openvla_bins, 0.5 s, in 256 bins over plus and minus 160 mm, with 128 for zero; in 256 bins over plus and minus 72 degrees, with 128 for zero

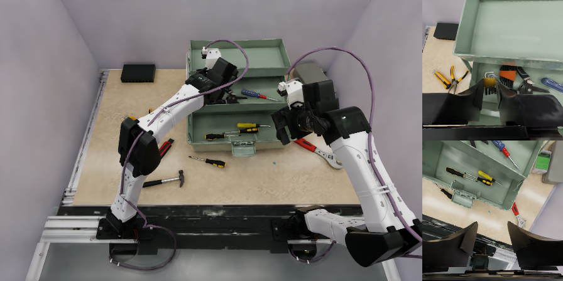R 249 -35 723, -18 -12 98, 90 -42 11, 72. L -22 -199 870, -20 -44 88, 98 -11 17, 30. Camera 864, 0 -48 -88

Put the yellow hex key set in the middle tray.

128 128 128 128 128 128 202 129 128 136 128 129 128 0
